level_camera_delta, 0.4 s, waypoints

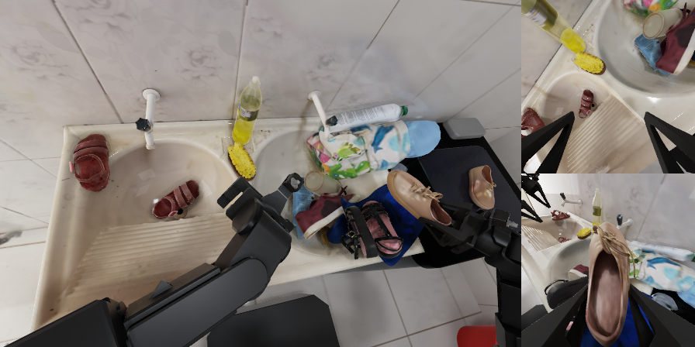R 502 470 160, -71 34 62, 62 -12 78, 55. L 71 477 152, 4 84 54, 78 31 -54, 99. Camera 638, 16 89 43, 98 -18 0

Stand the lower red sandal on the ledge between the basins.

R608505518490545501459 L411574523500439497501
